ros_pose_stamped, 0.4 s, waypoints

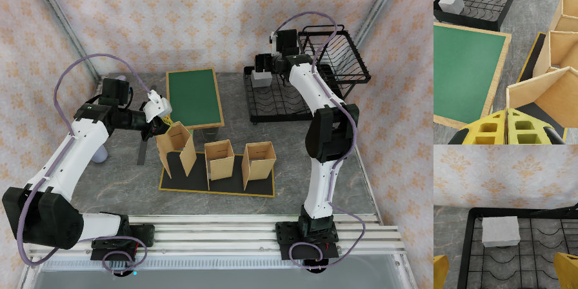R 587 -229 218, 78 3 -63, 5 -100 2, 91. L 296 135 236, 28 -75 -60, -94 -34 -2, 2. Camera -131 -2 854, 49 -1 -87, -2 -100 0
right_pose: {position: {x: 0.5873, y: -0.2294, z: 0.2185}, orientation: {x: -0.902, y: -0.029, z: -0.431, w: 0.000}}
right_gripper: {position: 0.0913}
left_pose: {position: {x: 0.2965, y: 0.1353, z: 0.2360}, orientation: {x: 0.729, y: -0.518, z: 0.370, w: 0.251}}
left_gripper: {position: 0.0023}

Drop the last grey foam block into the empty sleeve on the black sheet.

right_pose: {position: {x: 0.6181, y: -0.2279, z: 0.1478}, orientation: {x: -0.910, y: -0.040, z: -0.412, w: 0.013}}
right_gripper: {position: 0.0924}
left_pose: {position: {x: 0.2908, y: 0.1291, z: 0.1947}, orientation: {x: 0.730, y: -0.525, z: 0.350, w: 0.263}}
left_gripper: {position: 0.0000}
